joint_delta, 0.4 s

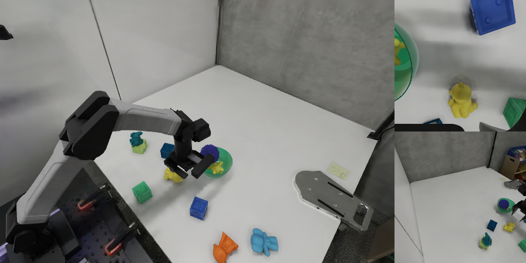R joints -10 138 106 -56 -1 75, 452 -36 117, 3 1 -100, -100 -8 -3, 61. Camera 168 -418 741, 52 50 -69, 70 -71 1

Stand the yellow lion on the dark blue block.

R486555532489444520499
